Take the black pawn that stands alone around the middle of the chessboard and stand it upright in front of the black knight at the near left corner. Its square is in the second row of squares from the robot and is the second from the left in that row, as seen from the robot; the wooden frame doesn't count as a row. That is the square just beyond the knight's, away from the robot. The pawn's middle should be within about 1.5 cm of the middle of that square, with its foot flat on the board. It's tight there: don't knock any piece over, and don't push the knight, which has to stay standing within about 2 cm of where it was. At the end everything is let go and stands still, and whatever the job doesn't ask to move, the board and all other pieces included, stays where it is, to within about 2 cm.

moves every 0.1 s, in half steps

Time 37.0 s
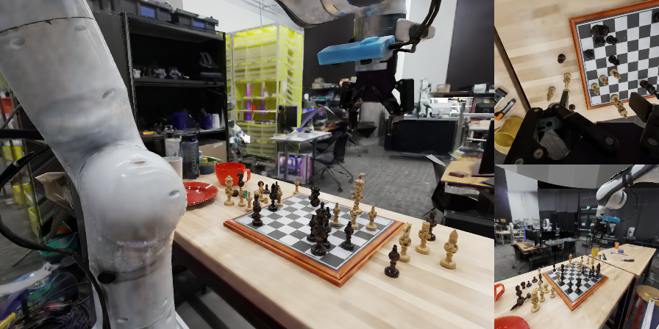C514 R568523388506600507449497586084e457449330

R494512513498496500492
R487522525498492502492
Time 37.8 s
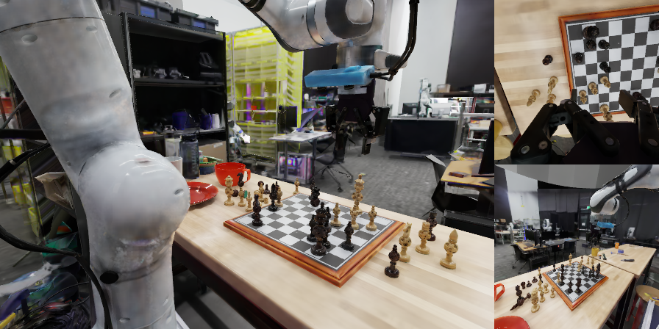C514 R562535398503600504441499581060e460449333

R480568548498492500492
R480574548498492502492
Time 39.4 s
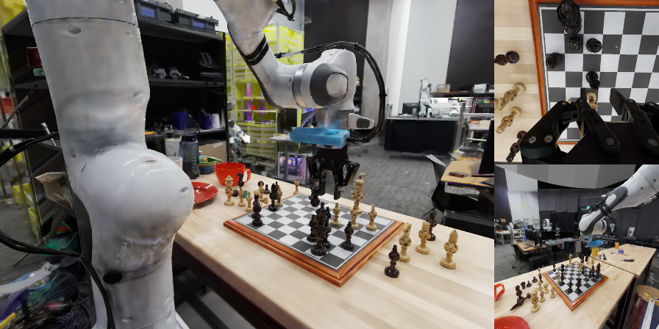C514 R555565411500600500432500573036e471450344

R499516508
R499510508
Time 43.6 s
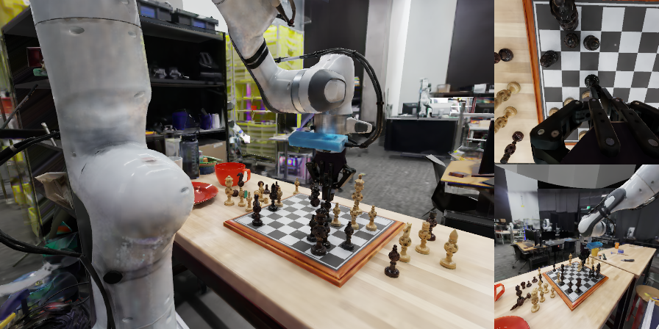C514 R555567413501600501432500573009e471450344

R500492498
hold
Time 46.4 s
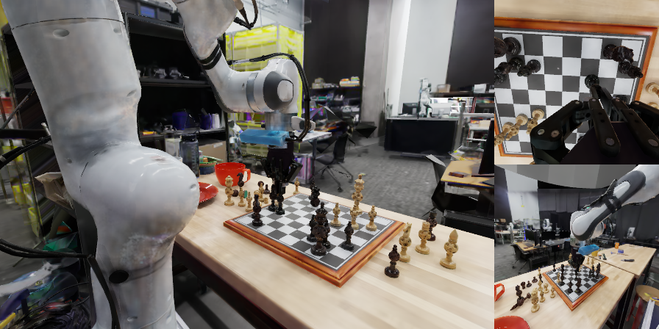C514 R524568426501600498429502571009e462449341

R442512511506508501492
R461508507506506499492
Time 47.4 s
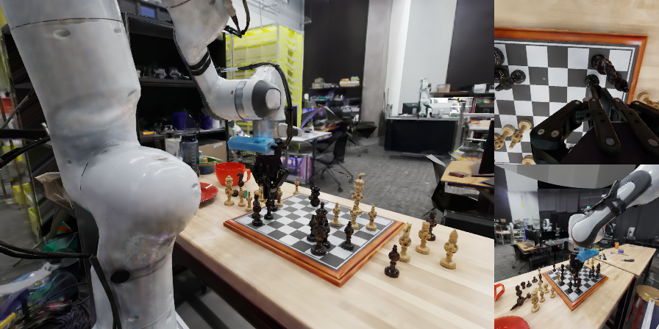C514 R517572428501600498430502571009e461449341

R487516506506506501492
R489512507506506501492
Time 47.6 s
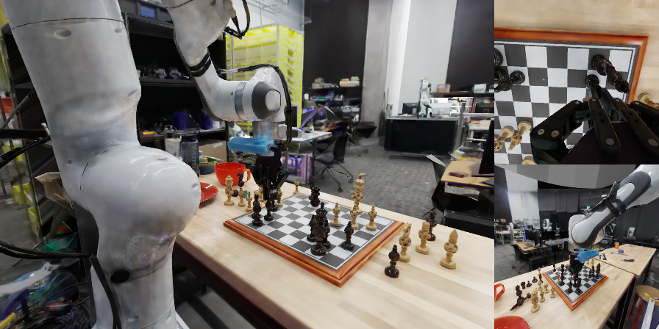C514 R517573428501600498430502571009e461449341

R489510507506506501492
R489508507506506501492
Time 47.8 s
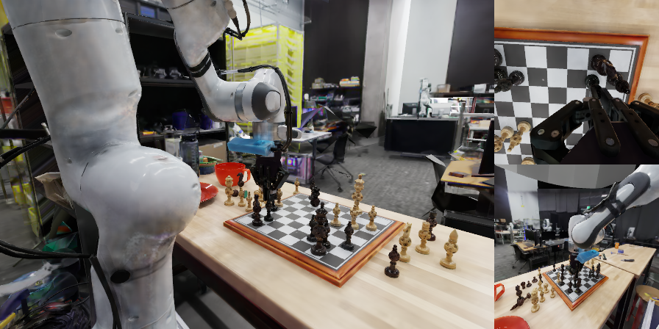C514 R517573428501600498430502571009e461449342

R489506507506506501492
R489506507506506501492
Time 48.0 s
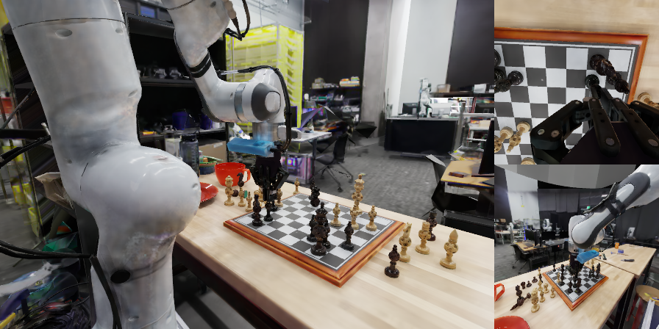C514 R517573428501600499430501572009e461449342

R490504503504506501492
R494502501
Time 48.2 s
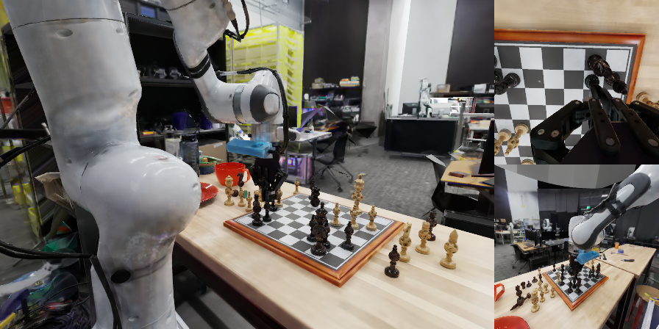C514 R516574428500600500431500573009e461449342

hold
hold
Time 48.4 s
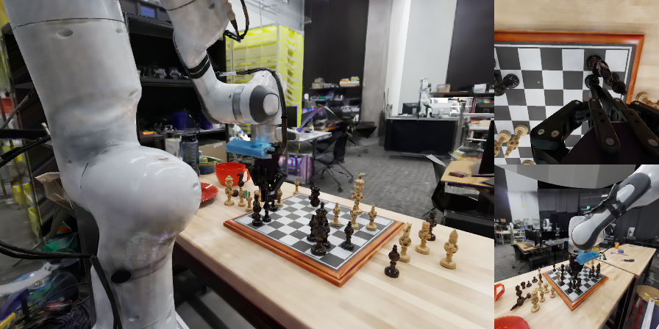C514 R516574429500600500432500573009e461449342

hold
hold
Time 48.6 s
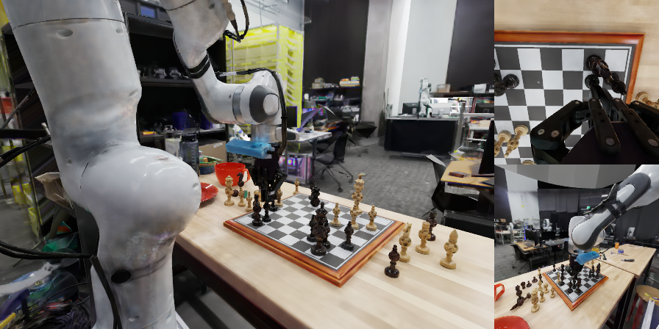C514 R516574429500600500432500573009e461449342

R500498498500500500514
R500498498500500500514
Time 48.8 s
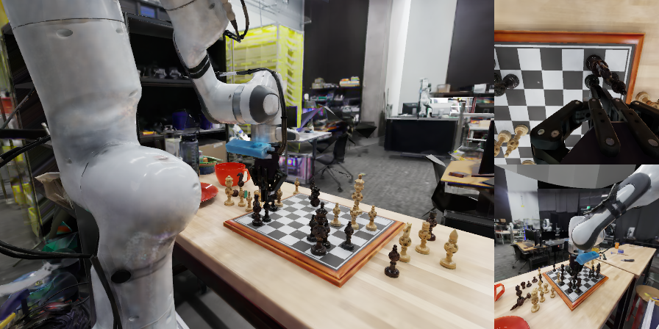C514 R516574429500600500432500573013e461449342

R500498498500500500514
R500498498500500500505
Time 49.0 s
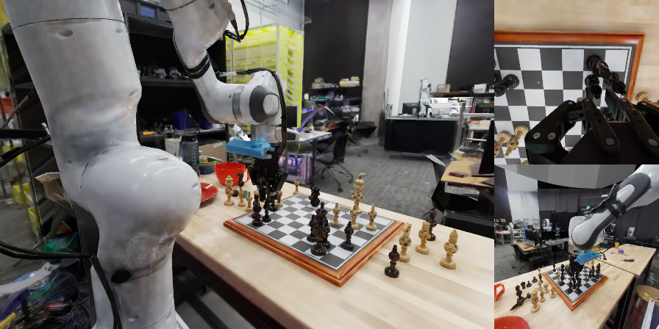C514 R516574429500600500432500573023e461449342

hold
hold
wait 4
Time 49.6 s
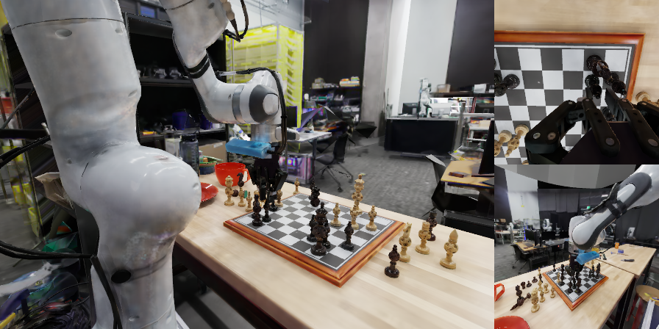C514 R516574429500600501432500573023e461449341

hold
R500488500
R500476500
R500452500
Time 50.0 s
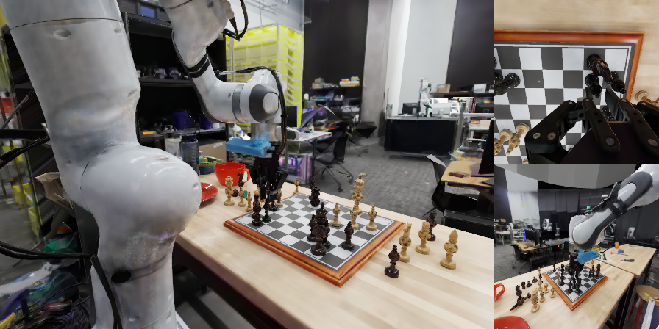C514 R516573429501600501432500573023e460449340

R498432498
R498406500
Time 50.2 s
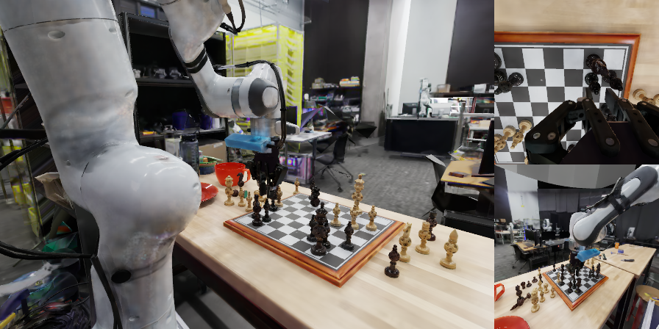C514 R516568428501600501432500574023e459449338

R500386502
R500378502500498502523
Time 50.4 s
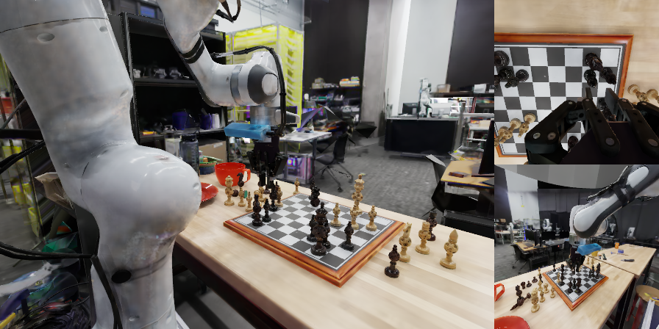C514 R516561428501600501432500574024e456449335

R500376502500498502523
R500398502498498502535
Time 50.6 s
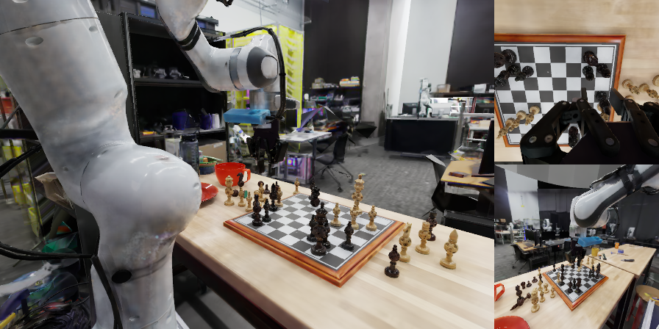C514 R516552428501600502433500574040e453449331

R502420502498496502525
R502452502498496502516
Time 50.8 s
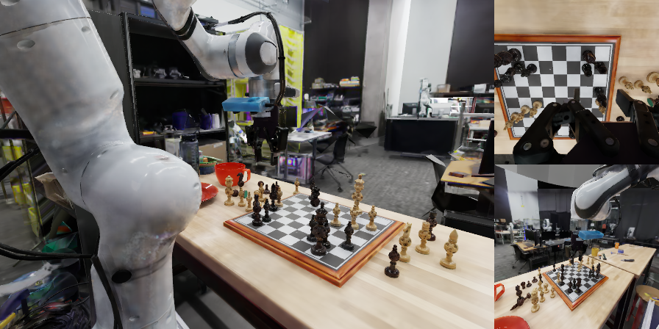C514 R515546428502600502433500574057e451449329

R504476502496498503507
R504492502496498503500
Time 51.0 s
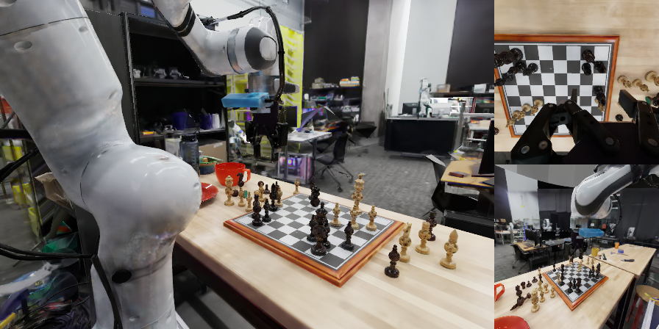C514 R515544428502600502433500574060e451450328

R504496502496498503500
R505496505
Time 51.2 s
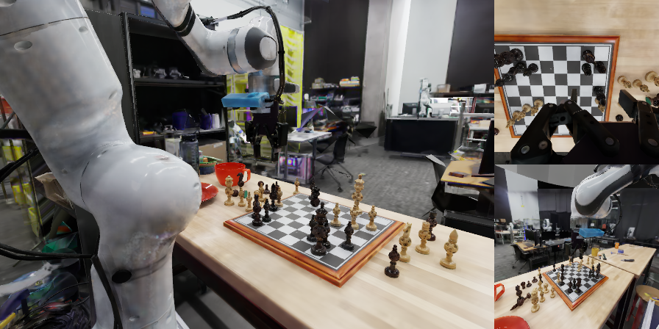C514 R515544428502600502433500574060e451450328

R505496505
R505498507
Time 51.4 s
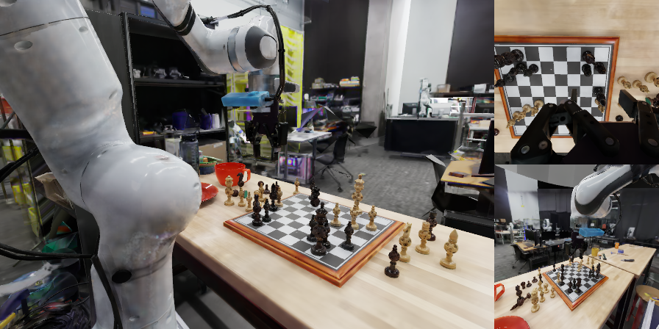C514 R515544428501600502433500574060e451449329

R507500507
R505502505
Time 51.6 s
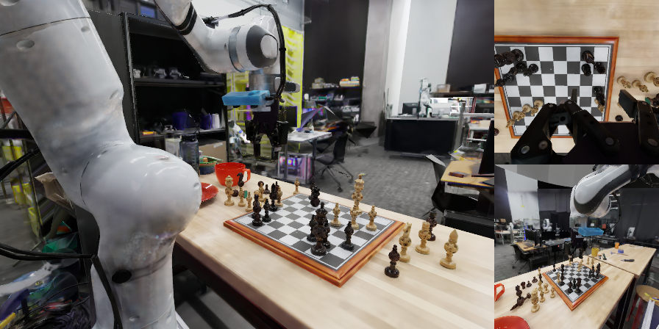C514 R515543428501600501433500574060e452449329

R506502503
R504502501
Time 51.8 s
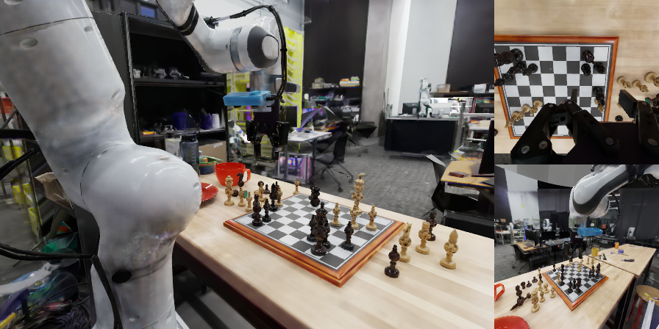C514 R515544429500600501432500574060e452449330

hold
hold
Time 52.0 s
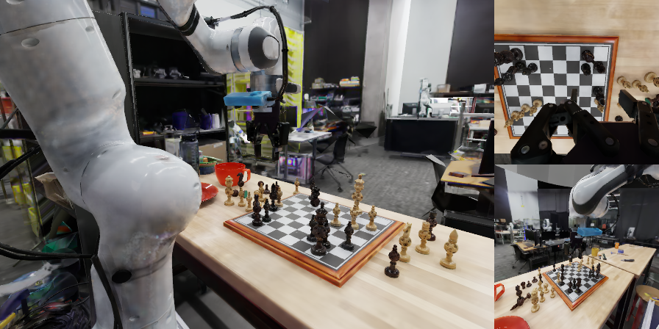C514 R516544429500600500432500573060e453449331

R501498496
R501498496
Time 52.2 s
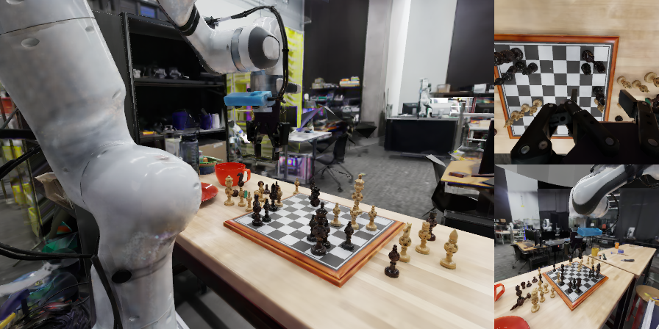C514 R516544429500600501432500573060e453449331

hold
hold
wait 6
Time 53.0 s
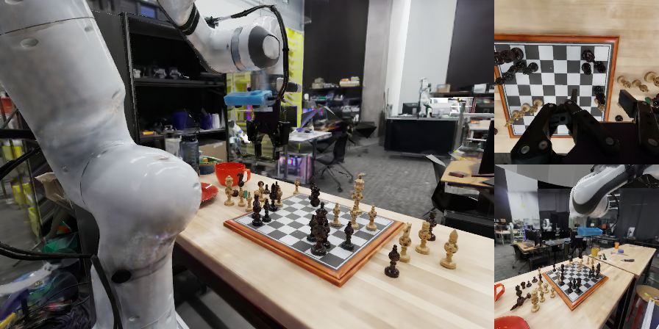C514 R516543429500600501432500573060e453449330

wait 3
R498504498
hold
hold
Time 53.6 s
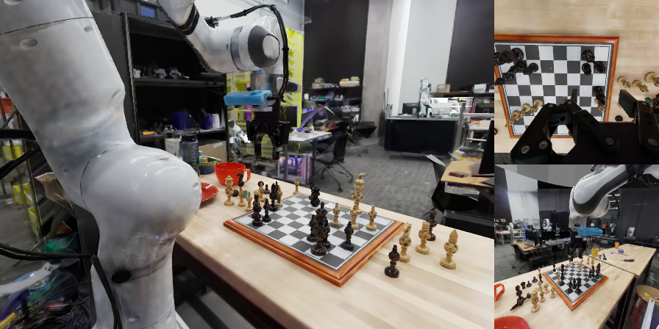C514 R516543429500600501432500573060e452449330

hold
hold
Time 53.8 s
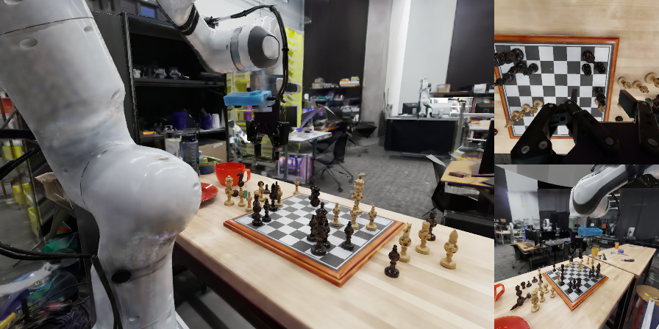C514 R516544428500600500432500573060e452449330

hold
hold
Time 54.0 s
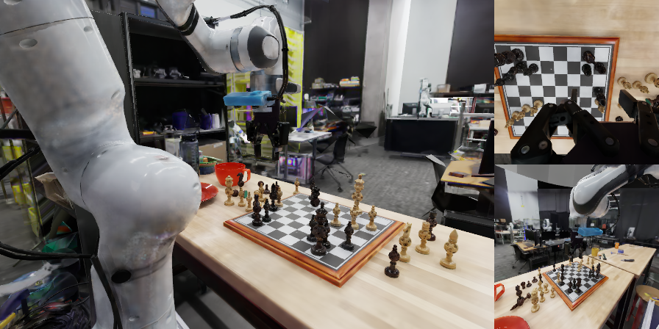C514 R516544428500600500432500573060e452449330

hold
hold
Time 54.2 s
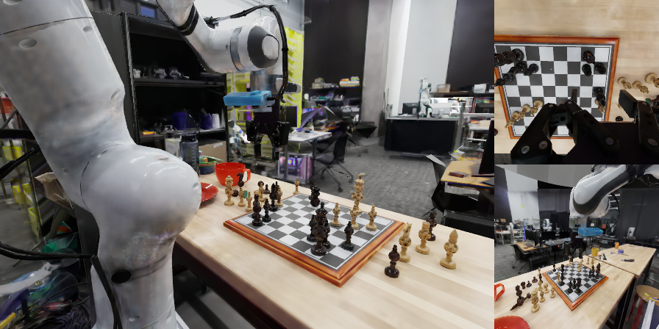C514 R516544428500600500432500573060e452449330

hold
hold
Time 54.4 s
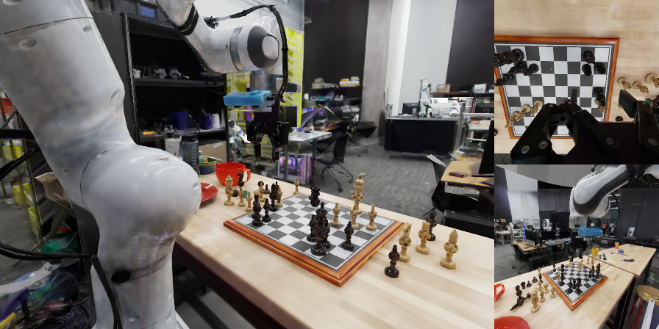C514 R516544428500600500432500573060e452449330

done
